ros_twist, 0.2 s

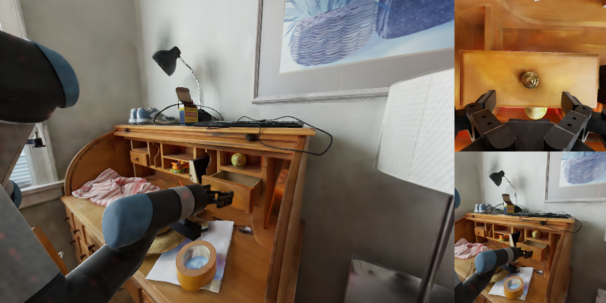R 565 -437 215, 98 0 -22, 0 100 0, 85. Camera 196 -695 436, 83 52 -19, 53 -85 1

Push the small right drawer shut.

twist: {linear: {x: 0.059, y: -0.001, z: -0.001}, angular: {x: 0.00, y: 0.00, z: 0.00}}
gripper: {position: 0.085}
